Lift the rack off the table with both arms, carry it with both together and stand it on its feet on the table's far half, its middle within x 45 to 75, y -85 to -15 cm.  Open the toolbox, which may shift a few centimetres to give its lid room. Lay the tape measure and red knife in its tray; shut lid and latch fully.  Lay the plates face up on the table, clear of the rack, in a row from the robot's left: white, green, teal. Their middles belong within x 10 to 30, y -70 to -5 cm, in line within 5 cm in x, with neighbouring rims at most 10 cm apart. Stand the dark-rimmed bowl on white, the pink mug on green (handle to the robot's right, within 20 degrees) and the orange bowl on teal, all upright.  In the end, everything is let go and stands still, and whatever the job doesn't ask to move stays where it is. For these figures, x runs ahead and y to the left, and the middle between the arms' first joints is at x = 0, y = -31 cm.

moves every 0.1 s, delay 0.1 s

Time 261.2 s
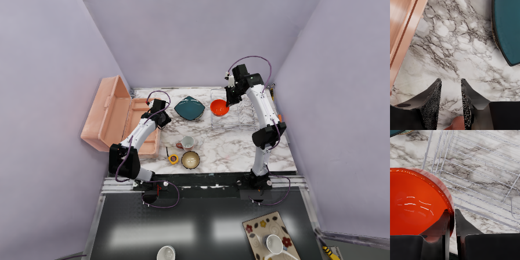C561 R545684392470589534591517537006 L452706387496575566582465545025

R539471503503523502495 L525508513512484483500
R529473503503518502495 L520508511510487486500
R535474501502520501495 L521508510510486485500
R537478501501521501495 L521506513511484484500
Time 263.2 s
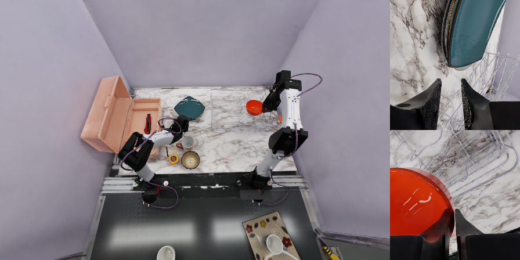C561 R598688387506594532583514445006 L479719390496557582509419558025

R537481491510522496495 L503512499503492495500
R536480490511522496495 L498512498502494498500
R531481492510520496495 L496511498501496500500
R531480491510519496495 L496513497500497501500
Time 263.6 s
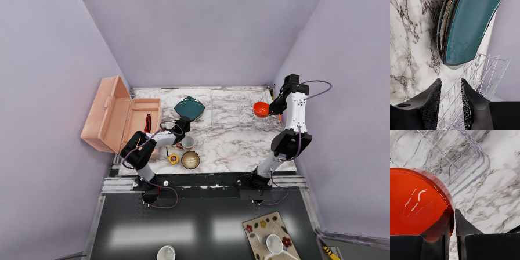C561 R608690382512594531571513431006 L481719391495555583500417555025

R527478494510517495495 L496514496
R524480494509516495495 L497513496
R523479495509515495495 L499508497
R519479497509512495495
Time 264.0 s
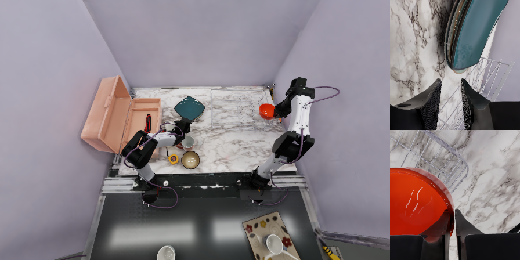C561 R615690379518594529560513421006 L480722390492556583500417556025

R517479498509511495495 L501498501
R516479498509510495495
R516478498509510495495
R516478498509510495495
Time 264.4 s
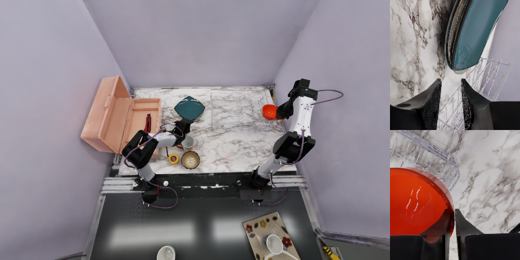C561 R618690377520594527553513416006 L480722390492555583499417555025

R516478498509509494495
R513479499508508494495
R511479501508506494495
R510478503508505495495
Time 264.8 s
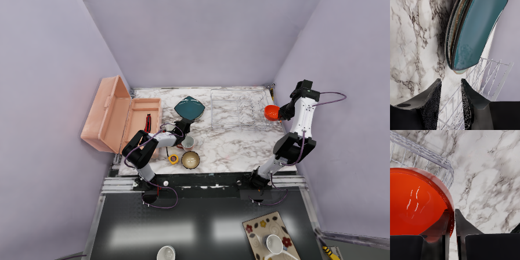C561 R620690376522594526549513413006 L480722390492555583499417555025

R509478504508504495495
R509478504508503495495
R508478504508503495495
R508479504508503495495
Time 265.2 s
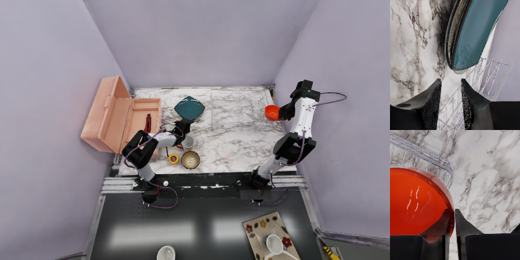C561 R621690375523594526547513413006 L480722390492555583499417555025

R506480504508502495495
R505485505506501496495
R503492504503500498495
R502500503
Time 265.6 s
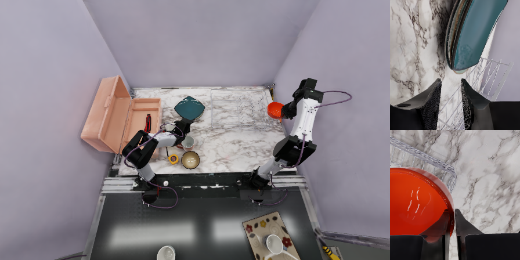C561 R622684376528591532546517413006 L480722390492555583499417555025

R500505502
R500507501
R500507501
R500506501
R500506501
R500506501
R500506501
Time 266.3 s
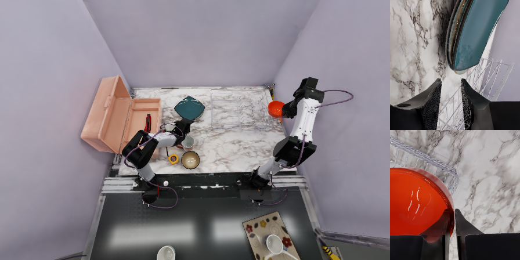C561 R623683377528590533546517413006 L480723390492555583499417556025

R500505501
R499503500
hold
hold
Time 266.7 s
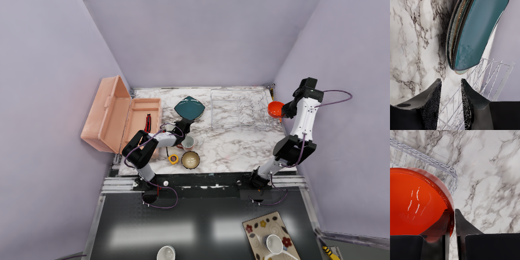C561 R623684377528591532546517413006 L480723390492556583499417556025

hold
L500503506
L500506512501502500500
L500508516
L501506520502502499500
L501500522503501498500
L503496522504501497500
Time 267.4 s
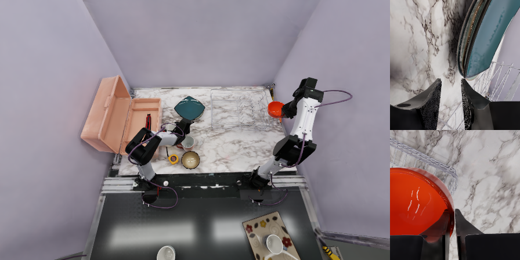C561 R623684377528591532546517413006 L479728392492558581503419559025

L503495520504501497500
L502496518504501497500
L501495516504500498500
L501495516504500498500
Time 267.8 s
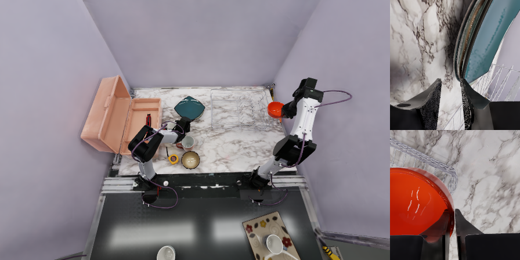C561 R623685377528591532546516413006 L480729395494558581502419558025

L501495517504499498500
L499495518504499498500
L499495515504499498500
L498495511503499498500
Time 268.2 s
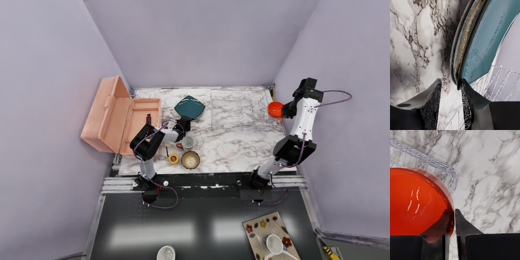C561 R623685377528591532546516413006 L480730398494558581502418558025

L499494508503500498500
L499493508503500499500
L499493508503500499500
L499493508503499499500
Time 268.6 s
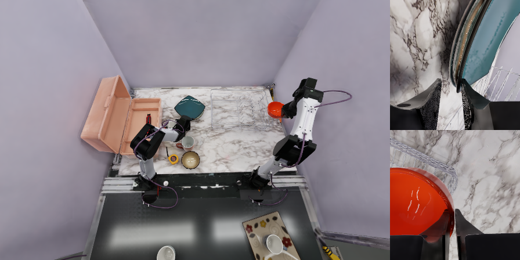C561 R623685377528591532546516413006 L480730398494558582502418558025

L499494507503499498500
L500495505
L500498503
hold
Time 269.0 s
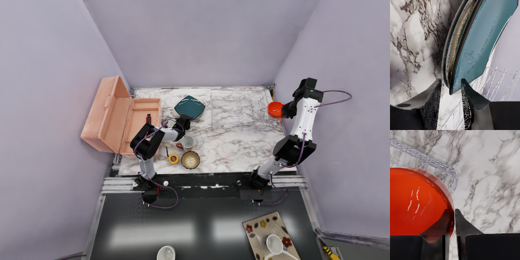C561 R623685377528591532546516413006 L480728400495556583501417556025

hold
hold
hold
hold
L500500499500500500474
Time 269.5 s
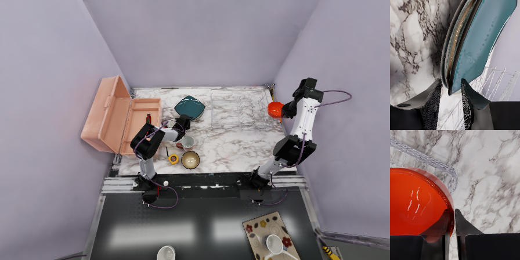C561 R623685377528591532546516413006 L480729400495555583501417555025

L500500499500500500474
L500500500500500500484
L500501499499500500495
L499501499499500500495
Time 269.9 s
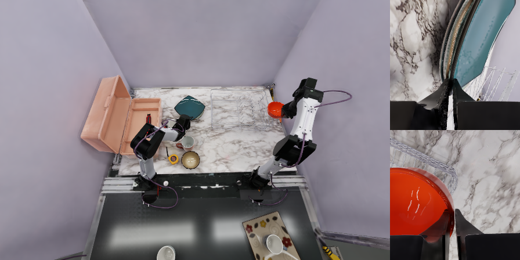C561 R623685377528591532546516413006 L480728401495555583501417555006

L500501499499500500495
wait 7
L499502499
L499502499
L499502499
L499502499
L499501499
L499501499
L499495499502499501495
L499489499505499501495
L499482499507500500495
L499475499510500500495
L499468499513500500495
L499463499515499500495
L500458502517498499496
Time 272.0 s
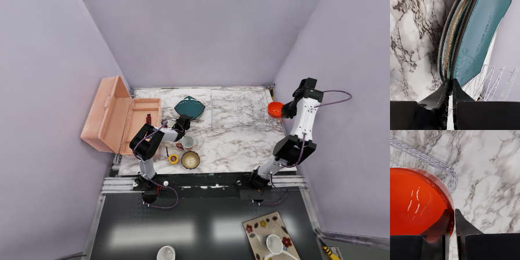C561 R623685377528591532546516413006 L480727400496554584503416554005

L500453504519498498496
L499456506518497497496
L498460506516496497497
L499462507515496496497
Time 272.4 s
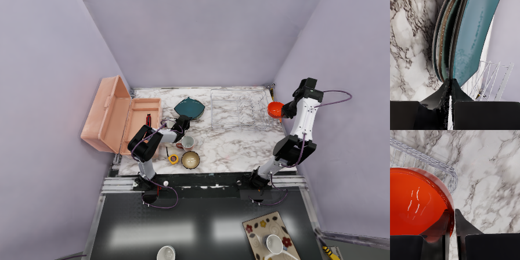C561 R623685377528591532546516413006 L480724399496551586505414551004

L500462508515496496497
L500462508515496496497
L500462508515496496497
L500463508515496495497
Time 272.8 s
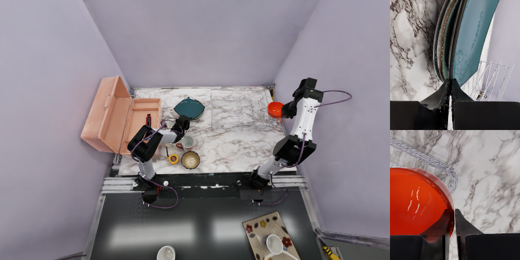C561 R623685377528591532546516413006 L479724398495550586506414550004

L502463510514497494497
L504464513514498493497
L507466513513499492497
L509471512512500493497
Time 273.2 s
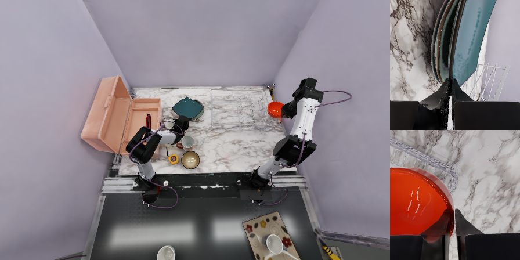C561 R623685377528591532546516413006 L478721398491546588506412547004

L509476509509501494497
L508482507507501495497
L506487505505501496497
L505490504503501497497
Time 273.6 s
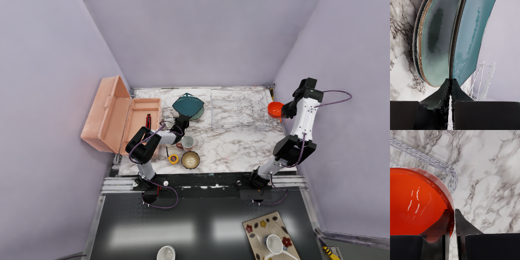C561 R623685377528591532546516413006 L479717400493541591502409541004

L504494503502501498497
L503497502
L503498501
L502498501
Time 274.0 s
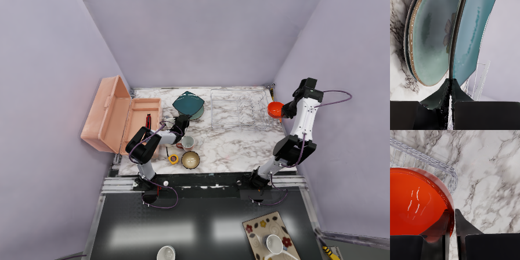C561 R623685377528591532546516413006 L479715400493539592501408539004

L502499501
L502499501
L502499501
L502499501
L502499501
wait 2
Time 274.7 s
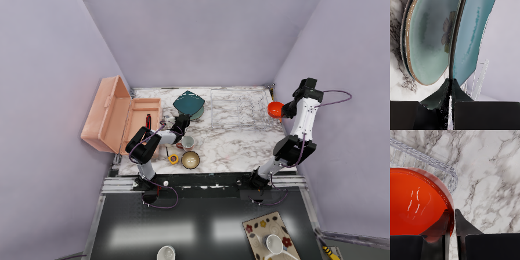C561 R623685377528591532546516413006 L480715401494538592501408538004

L500502499
L499503499
L499503499
L500487497
L502472494499501500497
L503452490499502500497
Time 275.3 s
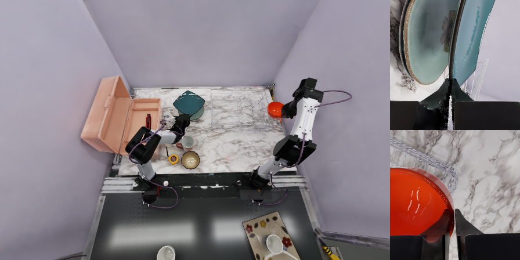C561 R623685377528591532546516413006 L480714401494539592501408539004

L505437487500503500497
L507435483499504500496
L506443479497505502495
L508467470494507504495
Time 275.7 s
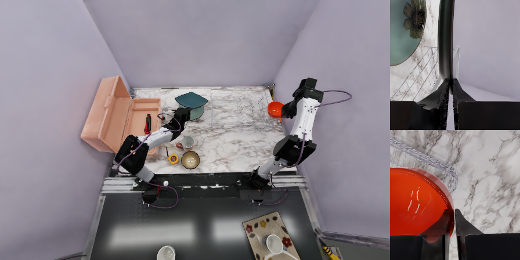C561 R623685377528591532546516413006 L483687398499532595498405532006

L509487463492509506495
L510500462491509506495
L513511459491511506495
L516515457493512505495
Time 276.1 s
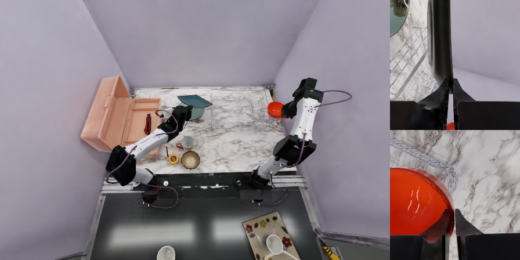C561 R623685377528591532546516413006 L486678390506533594502406533006

L517516456494513505495
L520520455495515504495
L521527456494516506495
L522531459494516506495
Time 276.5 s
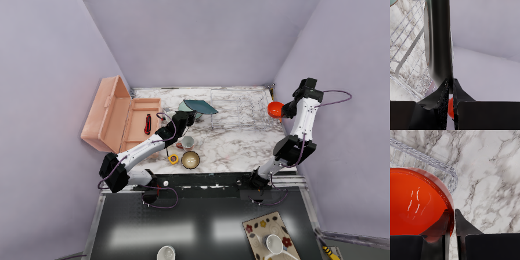C561 R623685377528591532546516413006 L494674377521532592506405532006

L528533462494516507495
L532531465494517507495
L534528467495517506495
L536527469495517506495
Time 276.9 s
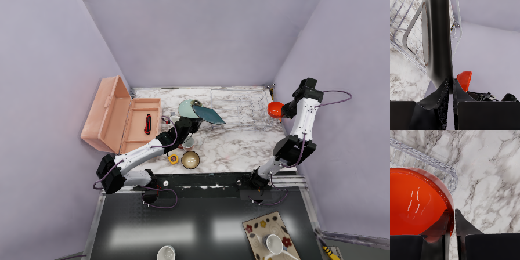C561 R623685377528591532546516413006 L504675366535534587513406531006

L538527470495517506495
L540526472496517506495
L543525473496518505495
L545520474497519504495
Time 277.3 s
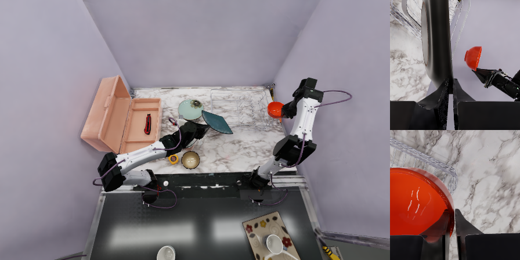C561 R623685377528591532546516413006 L513677359546535582518406530006

L547520472497520505495
L550520471497520505495
L551521471497520505495
L550521473497519505495
